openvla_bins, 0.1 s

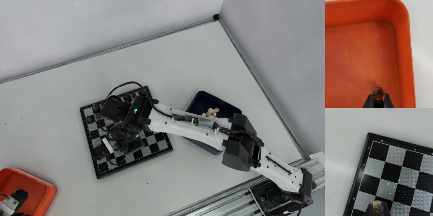R -138 140 696, -38 63 67, -60 -72 34, 10. L -433 336 636, 16 7 98, 88 44 -17, 11. Camera 771, 0 -39 -92

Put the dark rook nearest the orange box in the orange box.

129 129 131 128 129 128 0 128 129 130 128 128 128 0
